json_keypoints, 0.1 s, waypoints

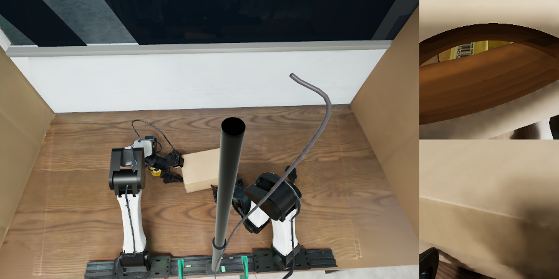R 310 -56 42, 82 40 -40, 44 -90 -1, 88. L 379 111 25, -10 -81 -58, -99 13 -1, 88. Camera -119 28 1008, 56 -4 -83, -5 -100 1
{"right": {"points": [211.1, -105.0, 90.0, 286.4, -8.0, 42.8, 333.6, -104.7, 42.2]}, "left": {"points": [391.2, 208.0, 94.6, 325.7, 118.3, 24.2, 432.4, 104.3, 25.0]}}

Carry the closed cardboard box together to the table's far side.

{"right": {"points": [216.3, -87.7, 91.0, 283.0, 17.8, 49.5, 338.1, -73.9, 43.3]}, "left": {"points": [381.9, 191.2, 104.4, 312.2, 98.2, 42.9, 418.8, 83.3, 39.0]}}
